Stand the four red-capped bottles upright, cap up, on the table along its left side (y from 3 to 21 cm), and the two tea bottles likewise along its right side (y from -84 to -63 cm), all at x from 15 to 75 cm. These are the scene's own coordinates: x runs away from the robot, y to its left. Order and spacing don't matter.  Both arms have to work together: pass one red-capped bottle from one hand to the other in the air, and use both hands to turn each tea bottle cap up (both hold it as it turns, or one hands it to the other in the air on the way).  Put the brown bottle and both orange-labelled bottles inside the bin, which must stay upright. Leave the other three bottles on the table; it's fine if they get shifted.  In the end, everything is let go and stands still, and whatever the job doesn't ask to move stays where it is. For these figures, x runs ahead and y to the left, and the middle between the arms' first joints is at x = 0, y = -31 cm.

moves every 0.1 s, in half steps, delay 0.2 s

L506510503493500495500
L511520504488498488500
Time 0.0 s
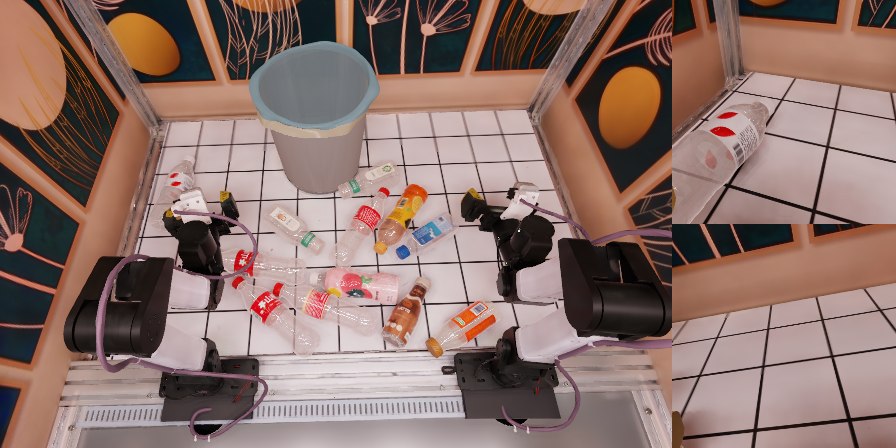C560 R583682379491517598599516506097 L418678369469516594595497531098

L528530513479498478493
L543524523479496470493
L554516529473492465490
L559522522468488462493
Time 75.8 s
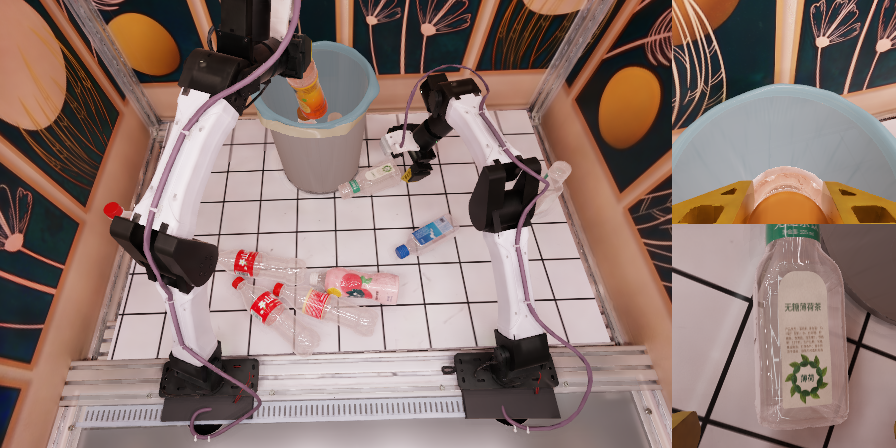C560 R532693402451587497458480589082 L478609408529544585595492471029

hold
hold
R483522507502498500500 L503524507493502505490
R465546512506496501500 L508546514486502508490
R450572508502496500500 L513596529476506512490
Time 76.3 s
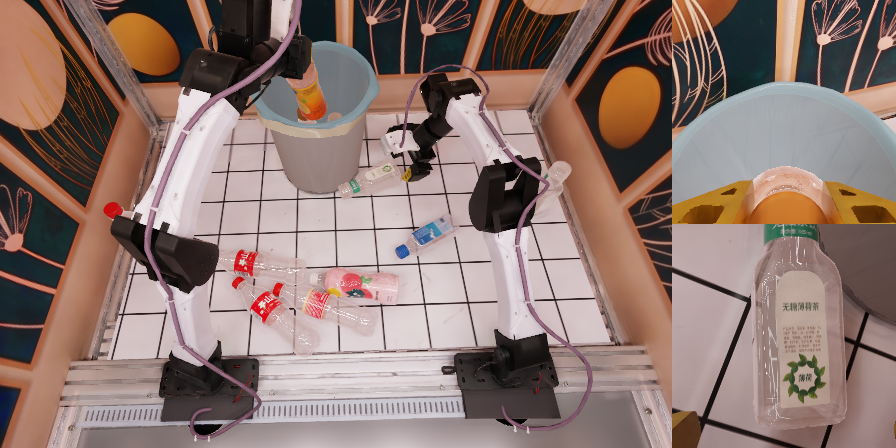C560 R532693403451587498458479588082 L478609409529545585595492471029

R444594497498496500500 L518638538467508517490
R453594490492498499500 L520670540460510520490
R465582490492502497500 L522680536458514521490
R482550497494506499500 L516664523460514518490
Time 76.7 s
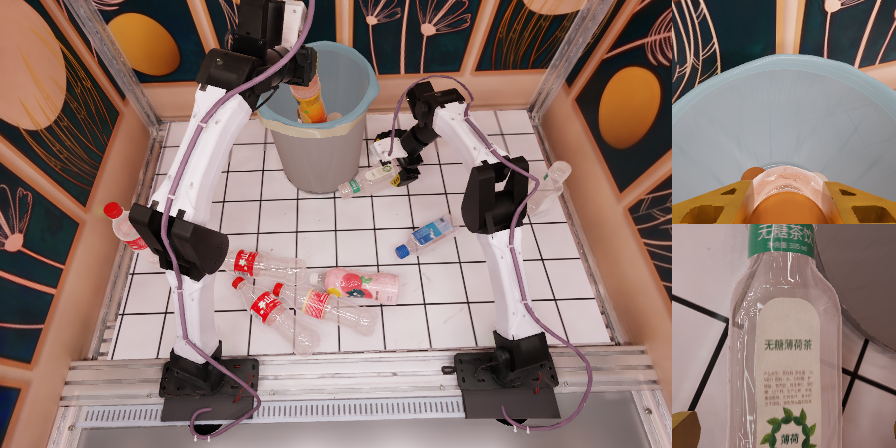C560 R524701403451587497454477586082 L480623414527555579596494472029

R494530499494506499500 L514642513465514514490
R500518500496506499500 L512606502472514509490
R502516498494506499500 L510580500479512506490
R502516498494506499500 L507554495485512504490
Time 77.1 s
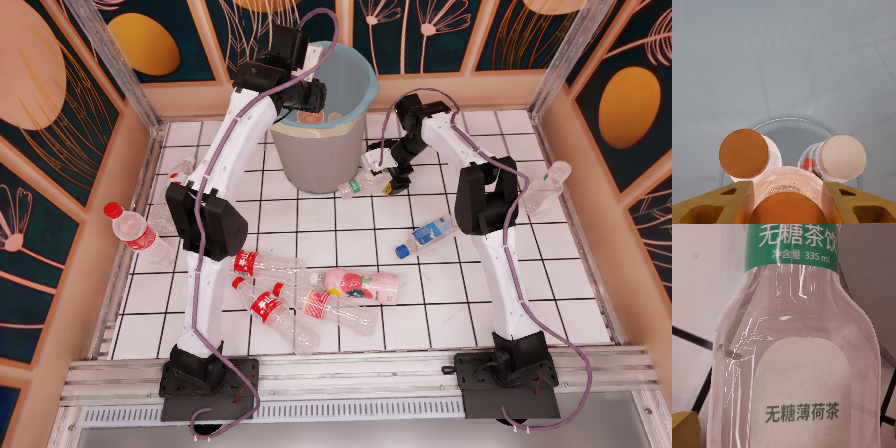C560 R521708402451587496453478586082 L482650420522573565595497470029

R503516496494506499500 L505540493488510500490
R501518494494504499493 L505526493490510498490
R501518494496502499493 L505524493492508499490
R499512494496502499486 L503522492492508499490
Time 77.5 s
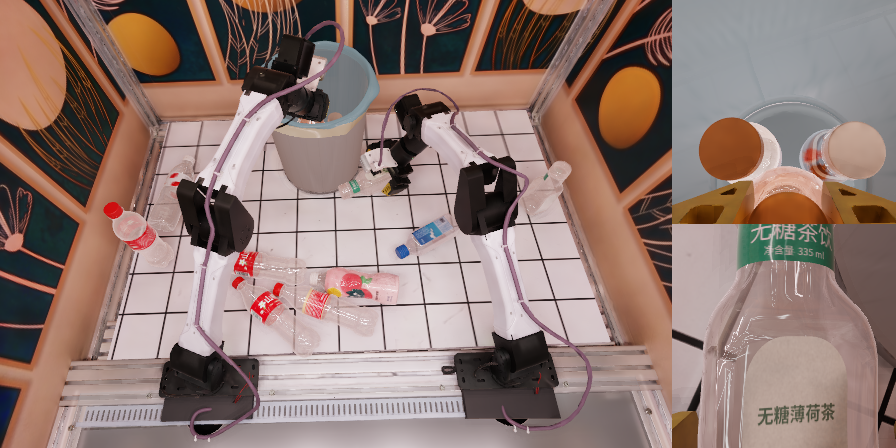C560 R521709403451587496455478586081 L483657421522577561595498468029

R499508496498500500486 L503520492492506499490
R501458496506500501486 L503518492492506499522
R505412495511500504486 L503516492492506499522
R512378480513500506486 L500470490503504494514
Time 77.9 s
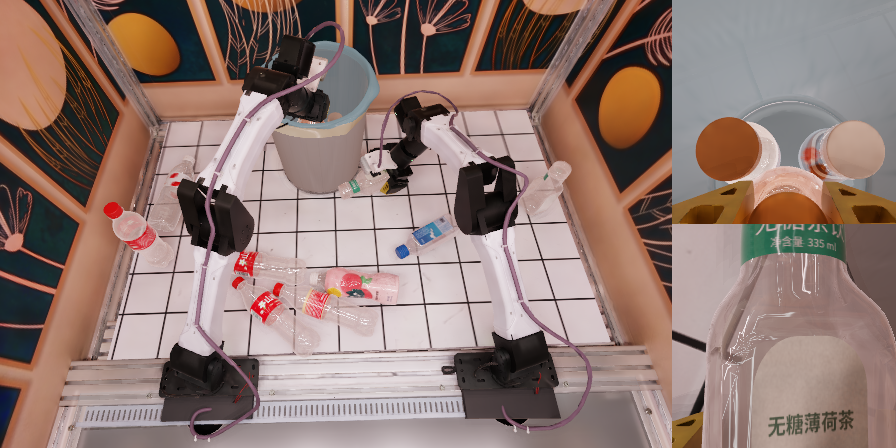C560 R521710402451587496455479587063 L483658421522577560595498467032

R518344467513500506486 L496420487515502492500
R528320454508510514493 L491358482531498487500
R538318444499520518493 L486300475544494481500
R543332426481532525493 L491252458553482460500
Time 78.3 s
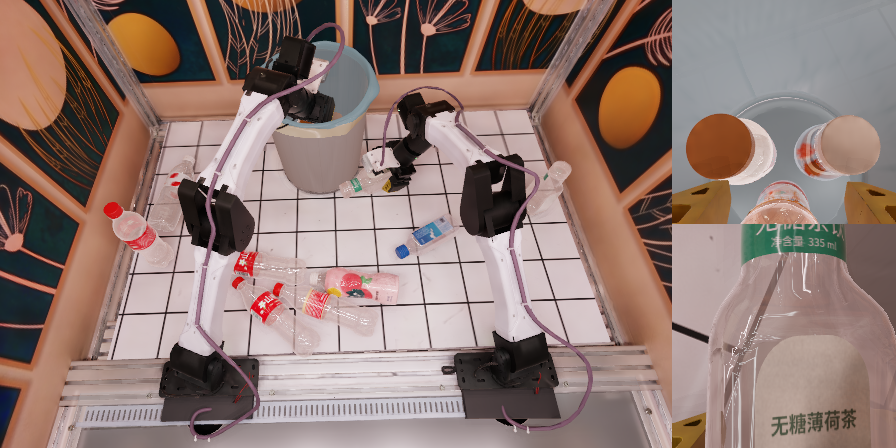C560 R522702399451587498456477587060 L484658420523577559594497466049

R547346425470542531490 L499230449556472445500
R543352424461552538490 L519262426546466431512
R538350421458556542490 L537298415535466425512
R527350423457556548490 L564366395517472422517
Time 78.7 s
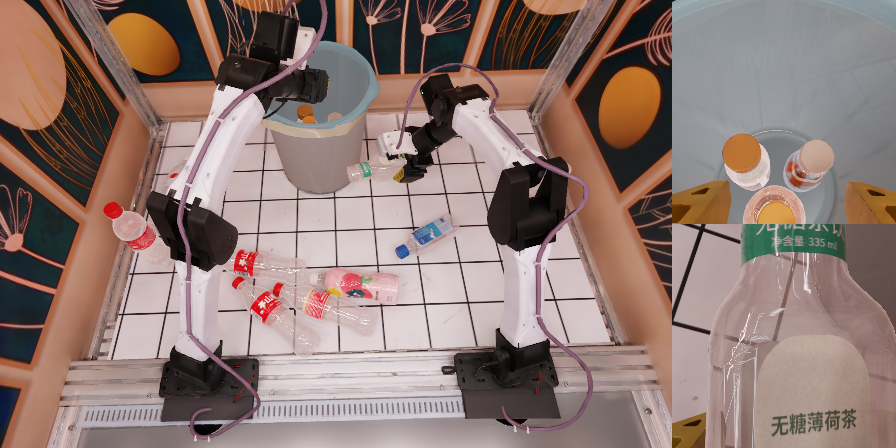C560 R528681392444583502472479594060 L482630414529562573595488472052

R523350427457556549490 L579400392508474418511
R518360432455554551490 L585444393496476416516
R515368438457550551490 L586462399492478413511
R509384447459544550490 L590496412484478416506
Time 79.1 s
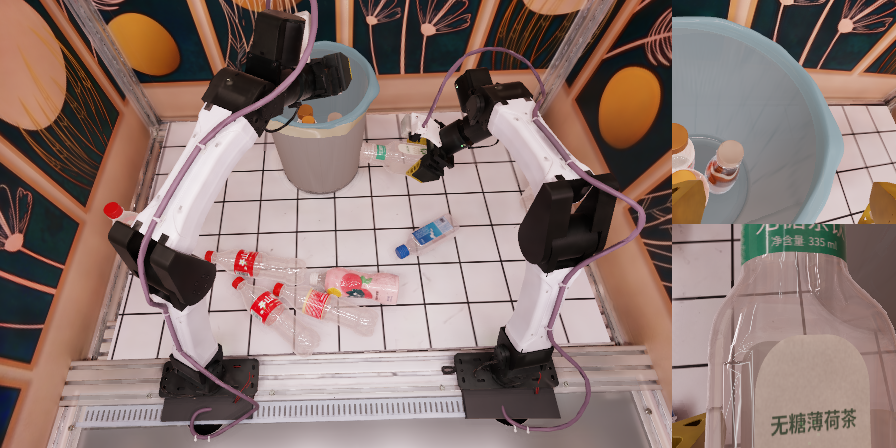C560 R534665383431572505504497600060 L493616397539548578589459481074

R508396455464538547490 L596518423478478417500
R503412468473528538490 L587520440477480423500
R502424476482520532490 L575516452478480429500
R499436484494512523490 L550488490491482446500
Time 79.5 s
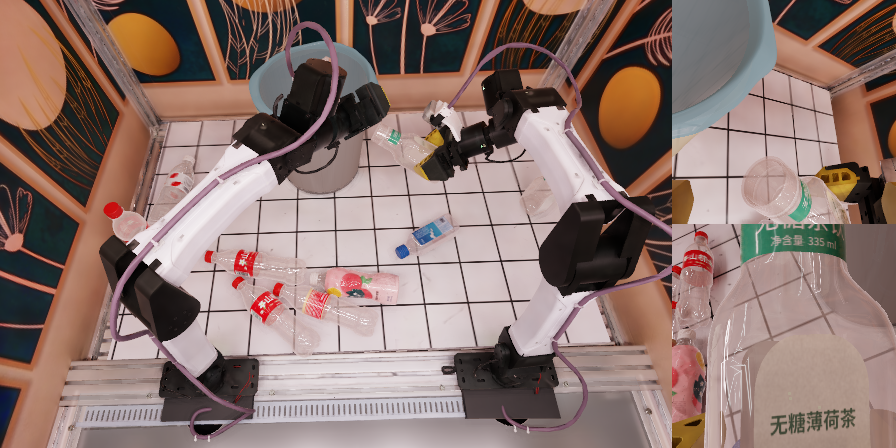C560 R536654376421561507526523594059 L510626381549548573572431497082

R496444485503506519490 L536470524503484460500
R498446487509502516490 L525464541511486473500
R498446487512500512490 L527482545509490483500
R500446488514498513490 L517480533508492487500
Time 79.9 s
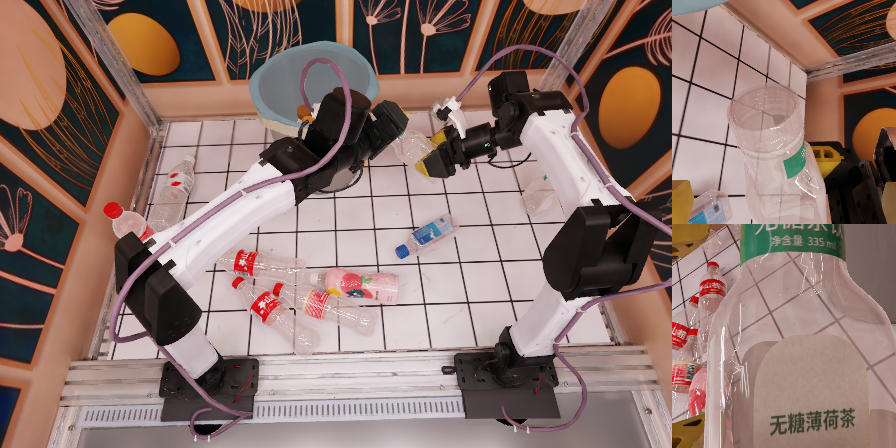C560 R536652375418556507532535588059 L519632378554545571557418508082

R500446488514498511490 L506466521510492488500
R500452488512498510490 L500454514512494488500
R499466492511498506490 L498450512512494488500
R498486498506498503490 L498452512512494488500
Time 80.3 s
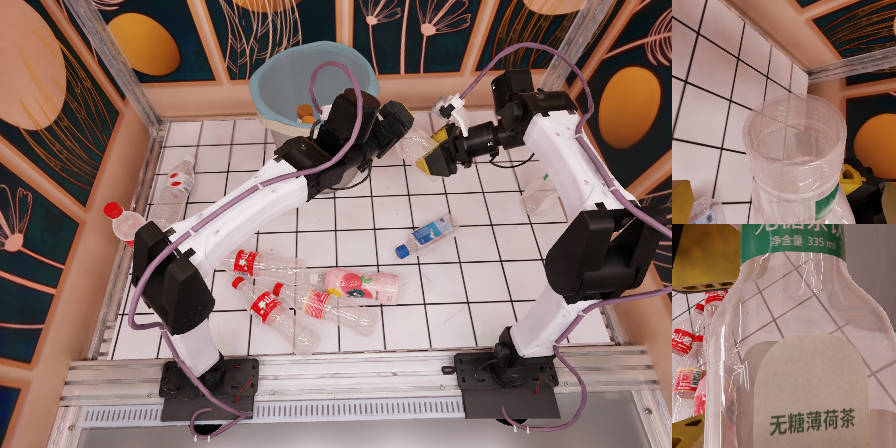C560 R536649374416553509531534589059 L522636381554546570556418511082

L498454512512494490500
R501506504 L498460510512494492500
R501506504 L497470508507494493500
R501506504 L495484503505496497500
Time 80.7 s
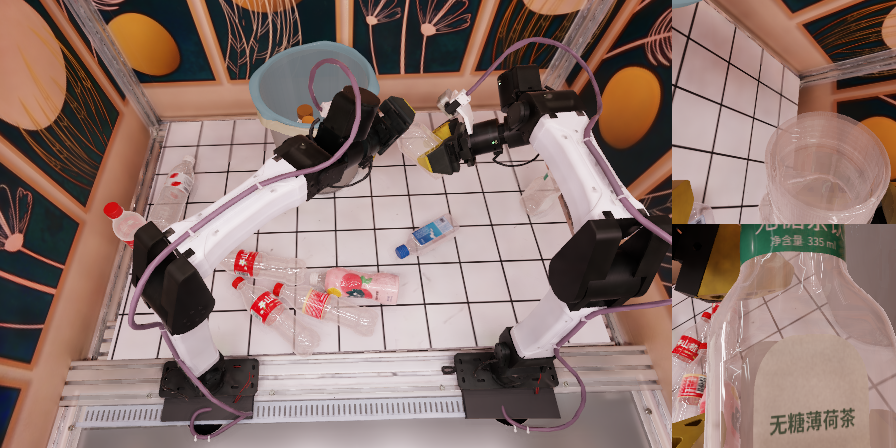C560 R536645373415551510530532590059 L522633382555543572554416509082

R501506504 L496492499
R501506504 L496494497
R499506504 L498496498
R499506504 L499496496
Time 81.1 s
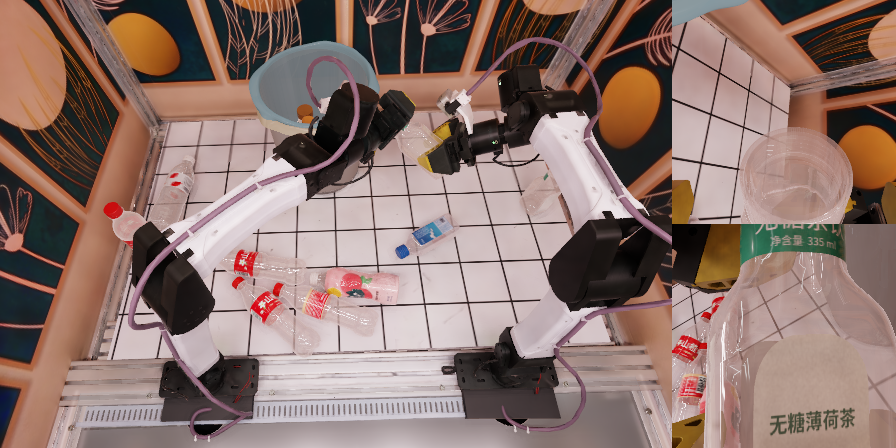C560 R536645373415551510530532590059 L522631383554540574552415508082

R499506504 L499496496
R499506504 L499496496
R500504502 L499496496
L499496496
L498496498
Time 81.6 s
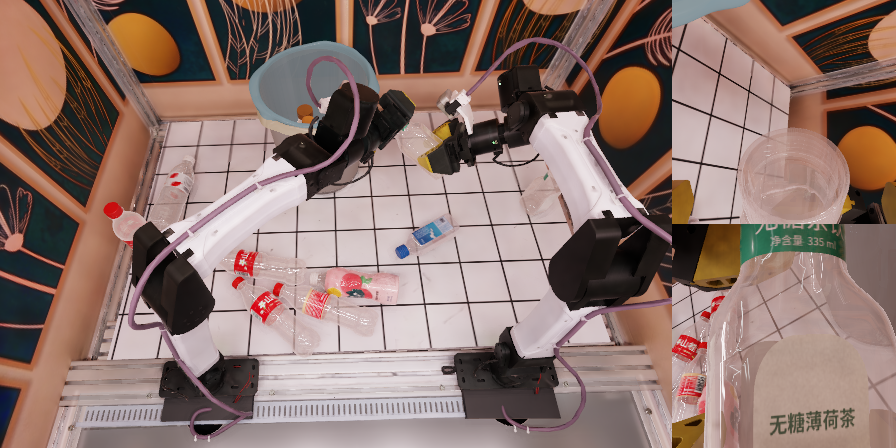C560 R536645373415551510529532590059 L522631383554540575552415508082

L498496498
L499496496
L499496496
L498498498
L498498498
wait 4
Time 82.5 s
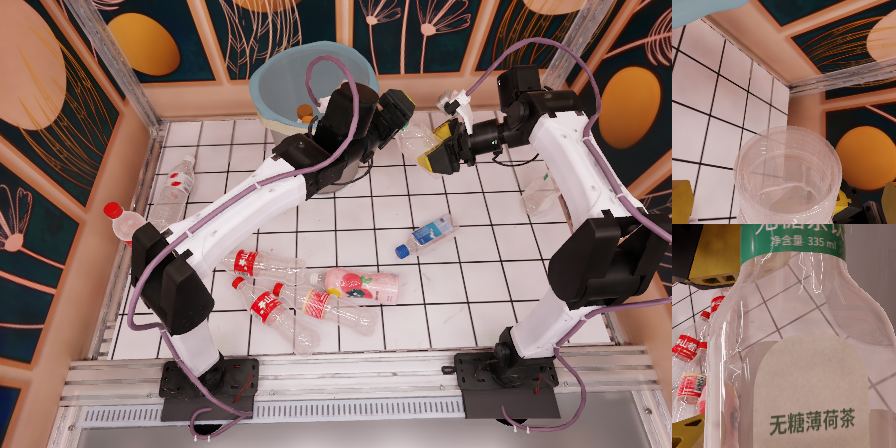C560 R536645373415551510529532590059 L522630383554539575552415508082

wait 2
L502504513502500502500
L506504525503500505500
L511506532503500507500
L514518539501500506500
L512546537494498509500
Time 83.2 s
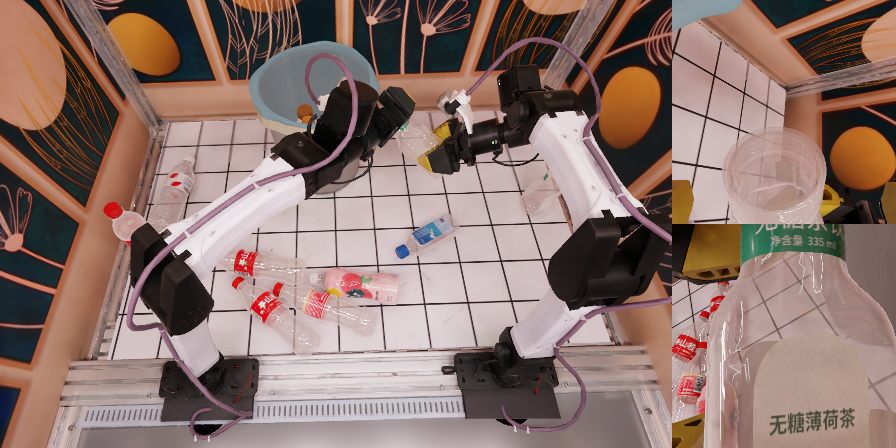C560 R536645373415551510530531590059 L522627383554537576550414505082

R500506498 L511558532492500511500
R500506498 L510554524494500509500
R500504498 L509548520494500509500
R500504498 L509546520494500509493
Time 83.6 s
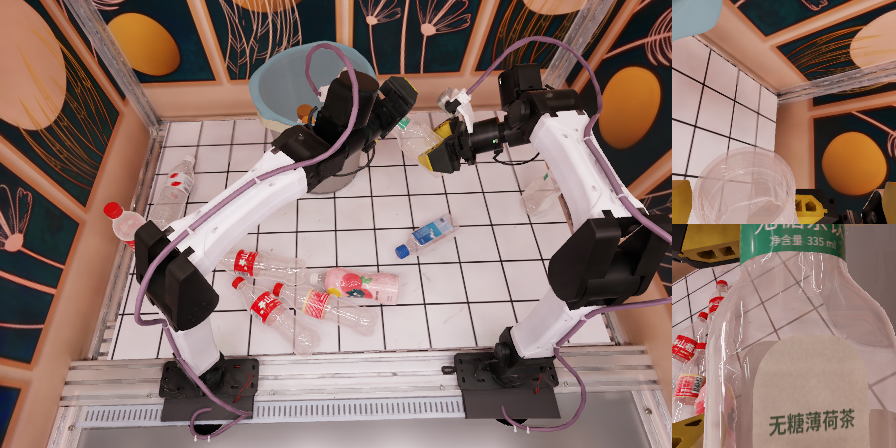C560 R536645374415551511530530590059 L523625386554535576550414504082

R500504498 L509548520494500509493
R500504498 L507544517495500507486
R500504498 L502530511495500505486
L499512504498500502486
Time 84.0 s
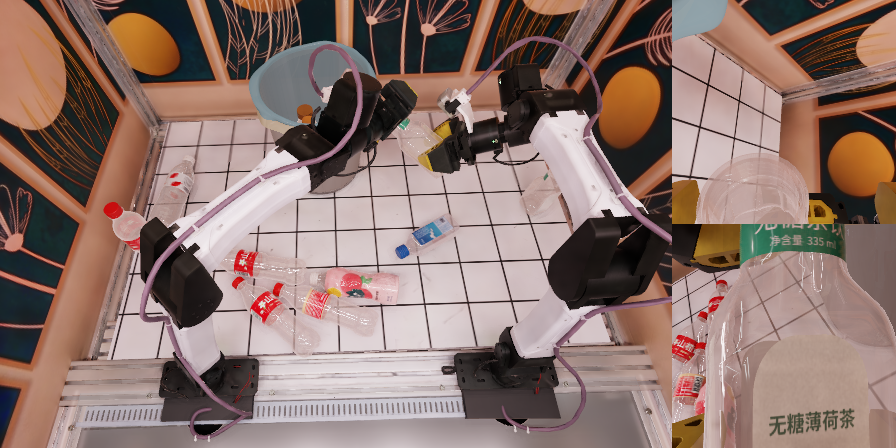C560 R536645374415551511530531590059 L523628387553537576552415505074

L500502500500500500486
L500500498500500500486
L500500498500500500486
L500500498500500500486
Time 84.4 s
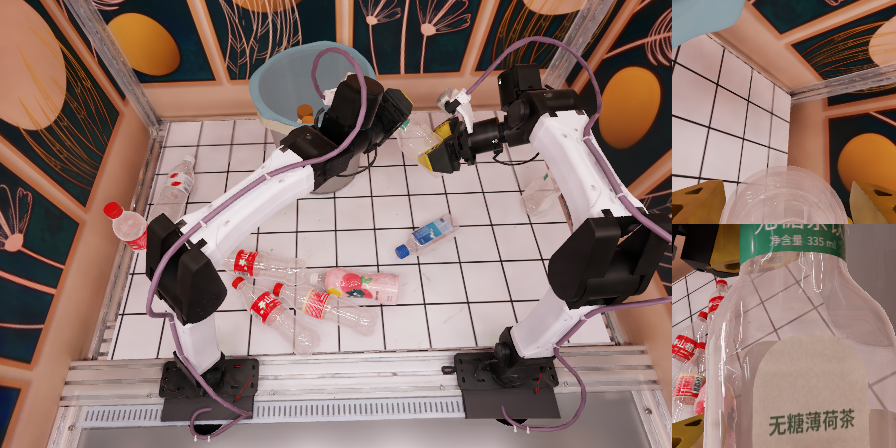C560 R536645374415551511530531590059 L524631388553539576554416506051

L502498498500500500486
L502496498500500498486
L502496498500500498493
L502496498500500498493
